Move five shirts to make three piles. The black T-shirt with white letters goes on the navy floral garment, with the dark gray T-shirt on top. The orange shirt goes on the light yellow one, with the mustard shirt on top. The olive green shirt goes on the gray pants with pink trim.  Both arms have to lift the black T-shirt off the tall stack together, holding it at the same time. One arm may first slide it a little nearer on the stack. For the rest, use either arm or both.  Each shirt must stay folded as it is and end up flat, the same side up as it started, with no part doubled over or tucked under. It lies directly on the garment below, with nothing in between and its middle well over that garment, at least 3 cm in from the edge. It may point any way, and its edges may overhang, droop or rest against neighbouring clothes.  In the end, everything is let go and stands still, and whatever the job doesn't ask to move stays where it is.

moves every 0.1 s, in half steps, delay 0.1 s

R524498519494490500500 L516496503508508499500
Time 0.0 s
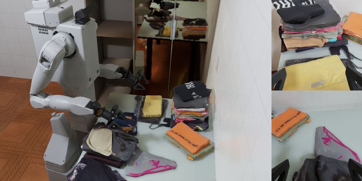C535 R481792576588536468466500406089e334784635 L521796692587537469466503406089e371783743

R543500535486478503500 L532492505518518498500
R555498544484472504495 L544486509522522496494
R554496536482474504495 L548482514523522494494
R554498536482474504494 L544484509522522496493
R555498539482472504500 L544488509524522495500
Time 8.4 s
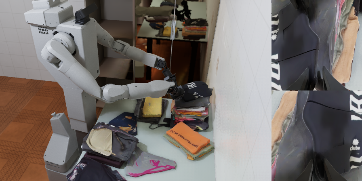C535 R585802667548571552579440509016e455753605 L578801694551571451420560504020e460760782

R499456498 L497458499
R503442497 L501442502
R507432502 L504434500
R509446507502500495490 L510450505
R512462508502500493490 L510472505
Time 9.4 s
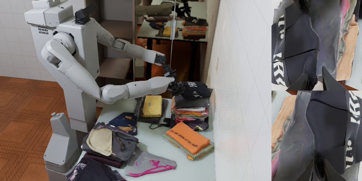C535 R584794666546572551581442510015e456752602 L578792693550571451419559503019e462758783

R503494503 L502496499
R503496503
R501498504
R507474502 L504476500
R513452500 L511452500
R519416499 L519416499
R526384497 L529386498
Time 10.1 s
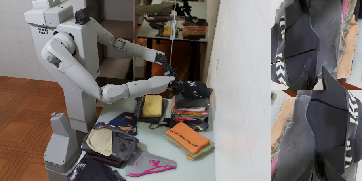C535 R584790666545573551581442510015e456750601 L578788693549572451418558504019e464756784

R518372485501506497490 L523374487499506496490
R506376475499510498490 L515374477499510496490
R486388462499514498490 L501382463497514499490
R476396447499516498490 L493386453497516499490
R465404438500518500490 L483396442497520499490
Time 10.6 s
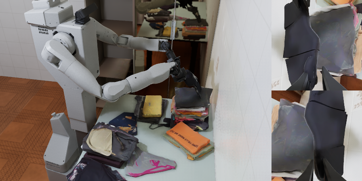C535 R585760662550572547581441503015e459744595 L581759689546572448419558510019e474749783

R454412434500520500490 L477400436497522499490
R453434436500518500490 L472424440497518499490
R453458441499516498490 L468446443497514499490
R452472445500514500490 L465464447498514501490
R445492443499514503490 L459482447501514502490
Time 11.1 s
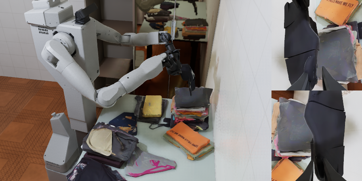C535 R574741649557572540580441490015e453744580 L574741677538571441422559522019e482744779

R445496443499512503490 L457488446501512502490
R447494443501512502490 L458486449498512501490
R446498445501512502490 L458490449498512501490
R442504447499512503490 L453498449499512503490
R444508446499512503490 L454498451501510502490
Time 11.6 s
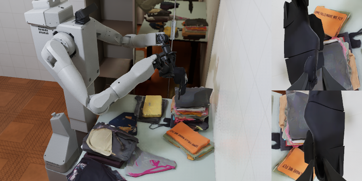C535 R560740637559573535580443481015e443748569 L564740665530573438424557531019e484746774

R444510446500512500490 L453502449501510502490
R442512447500512500490 L453502449499512503490
R443514449499512503490 L454504451499510503490
R445516448499512503490e444524474 L454508451499510503490
R442518447499512503490e439528480 L453508449501510502490
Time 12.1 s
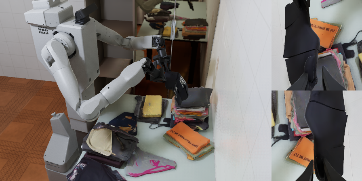C535 R545743626561574529579445473015e430752560 L552742653522574436426556538019e485748769

R445516450500512500490 L454508451501510502490
R444526452499510503490 L453514453501510502490
R443530451499510503490 L453522453499510503490
R446530452499510503490e431528487 L456522455499508503490
R449538455501510502490e431534498 L456528456499506503490
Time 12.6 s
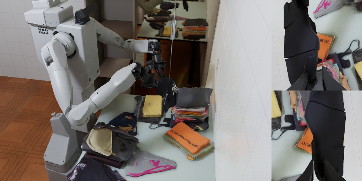C535 R532747615562574524577446467015e415757554 L540746642516574435429554545019e485752764

R451550460501508502490 L457540458501506502490
R452556467499506503490 L459548464501506502490
R459560468499504503490 L463556469
R464566471e433534516 L465560475499502503490
R466566476499504503490e436538523 L468560478
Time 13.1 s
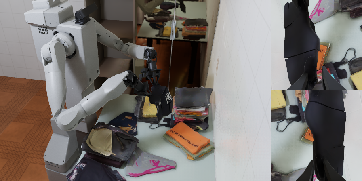C535 R521758607563575522576447463015e398764554 L531757633512575435431553549019e481758760

R468570484 L468564484
R469576492 L468568493
R470572494 L469568497
R464568500 L465566502
R458566507 L460562508
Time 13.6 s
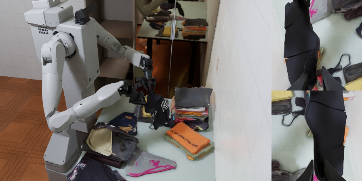C535 R513774605563575520575447461015e383771558 L524773631511575435431553549018e474764762

R457564511e440524528 L457560511
R455558517e441522530 L451556518
R450558525501500504490 L450552525501502502490
R449552529 L447550530
R448550528501500504490 L446546528502502506490
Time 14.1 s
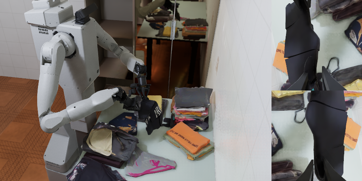C535 R503789609562575521576448462015e369774563 L513787635511575435430553549018e464767768

R446548528502500506490 L444544527502500506490
R446546526502500506490 L444540527502500506490
R444546527502500506490e445508529 L443542530
R445548529502500506490e442508532 L443546530502502506490
R445548529502502506490 L445546529
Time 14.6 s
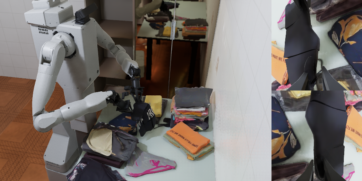C535 R490799616560577522578450461015e357776567 L501797642508576436429550550018e455767777

R446546533 L446546528
R445548529 L445546529
R448546528 L449544529501500504490
R452546526502498506490 L449546529504500505490
R448550528503498508490 L446548526505500507490
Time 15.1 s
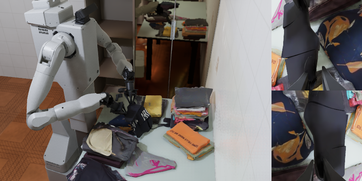C535 R479807622561576522577450460014e345776572 L490806648509576435429550549018e446766785

R455542523e454496525 L450544525
R457538522e455496527 L454540525
R457536522 L456536525
R458534524 L457536527
R456536525 L456536525
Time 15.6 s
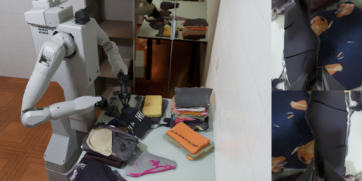C535 R468818628559578523579453460014e334774577 L479816654507577436428548550018e438764791

R456536525 L454536525
R452536526 L451536529
R452534526 L449536529
R447538530 L444540533
R443542532 L440544535
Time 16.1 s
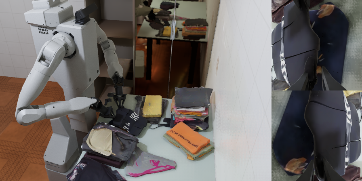C535 R458825634559577523578452460014e326771580 L468824659507576436428549550018e432761796

R445540531 L442542532
R452542526 L449544529
R460542523 L458544524
R467542521 L465546521
R475538518 L471544519
